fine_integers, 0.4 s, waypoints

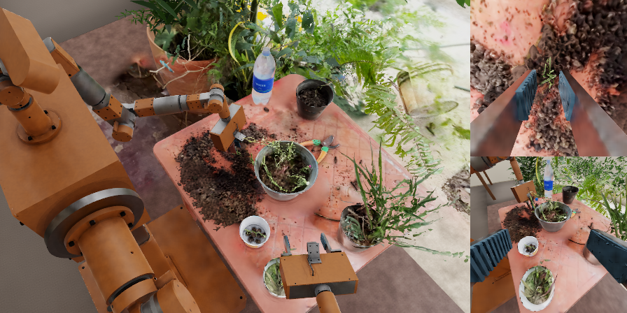R 386 -343 297, 44 75 -50, 86 -50 0, 88. L 498 130 52, 11 -22 -97, -91 -42 0, 25. Camera 67 -482 1189, 30 43 -85, 82 -57 0
38611,-34269,29651,-20476,-11792,-11807,8800,49812,13006,5166,25244,-16085,3170,2526

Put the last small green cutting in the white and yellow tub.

38624,-34282,29632,-20477,-11790,-11807,8800,49984,12385,2528,25387,-15894,3190,2365
